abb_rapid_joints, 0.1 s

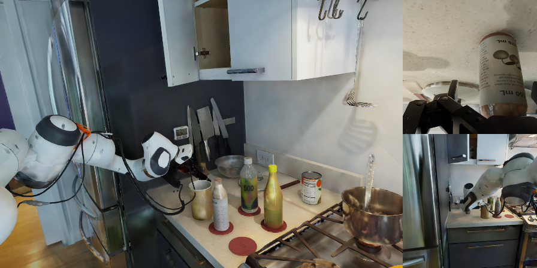R joints 48 78 -53 -71 37 162 32, 856 139 65, 63 -28 -73, 40 92 -1, 88. Camera -1 -569 565, 75 62 -25, 62 -78 -9
MoveAbsJ [48.0,78.1,-52.6,-71.3,37.3,161.9,32.4], vmax, fine, tool0;
g_MoveTo 88.4;

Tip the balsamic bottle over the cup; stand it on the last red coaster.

MoveAbsJ [47.3,78.3,-52.3,-69.6,37.3,161.1,32.7], vmax, fine, tool0;
g_MoveTo 48.5;
